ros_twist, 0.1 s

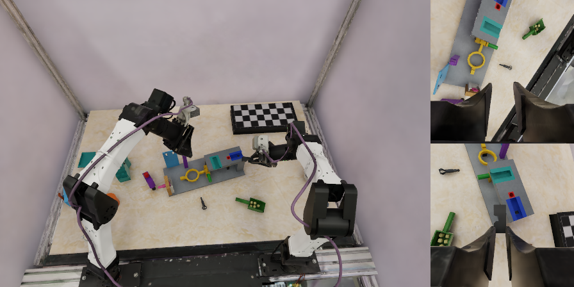R 340 -216 172, 23 84 -49, 96 -11 25, 18. L 343 26 254, 9 -63 -77, -76 -54 36, 37. Camera -131 -43 983, 56 -3 -83, -6 -100 0

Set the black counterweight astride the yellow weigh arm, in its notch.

right_twist: {linear: {x: -0.015, y: 0.128, z: 0.106}, angular: {x: 0.20, y: -0.19, z: 0.25}}
right_gripper: {position: 0.000}
left_twist: {linear: {x: -0.004, y: -0.050, z: 0.100}, angular: {x: -0.32, y: 0.33, z: 0.24}}
left_gripper: {position: 0.037}
